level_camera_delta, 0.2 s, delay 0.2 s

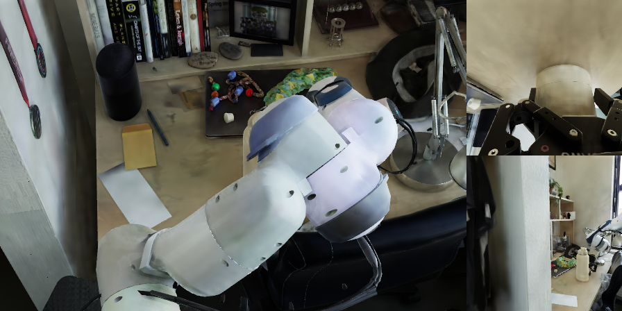R 82 1136 874, -71 70 4, -6 0 -100, 88. Camera 1175, -1 77 64, 100 1 0

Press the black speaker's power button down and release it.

R561448547500499501499
